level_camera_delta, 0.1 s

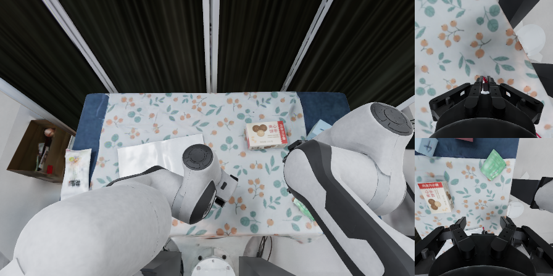R 214 642 153, -20 98 -4, 0 -4 -100, 78. L -5 804 137, 9 99 -6, -53 -1 -85, 11. Camera 864, -3 92 39, 100 3 0

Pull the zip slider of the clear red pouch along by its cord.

L501502502500500500489
